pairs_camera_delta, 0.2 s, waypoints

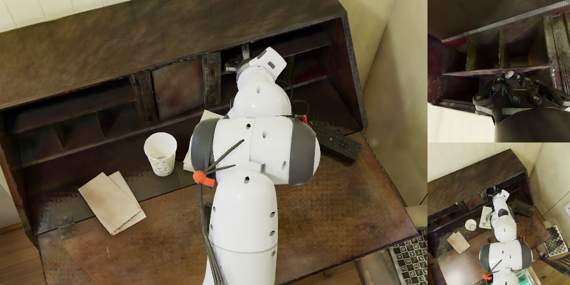R 96 -241 1417, -3 -44 90, -100 3 -2, 40. Camera 1198, -1 -56 -83

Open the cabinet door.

position x=+1 y=+21 z=-30 rotation rx=-0.6 ry=+0.2 rz=-0.5 grip=-1
